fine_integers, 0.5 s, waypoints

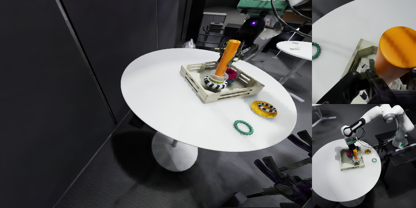R 622 45 149, -14 70 -70, 98 18 -3, 40. Camera 344 496 350, 62 -30 -72, -42 -91 1
62170,4525,14865,-15793,-18644,-6330,3982

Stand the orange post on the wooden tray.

62872,4587,12795,-15890,-18754,-6608,0
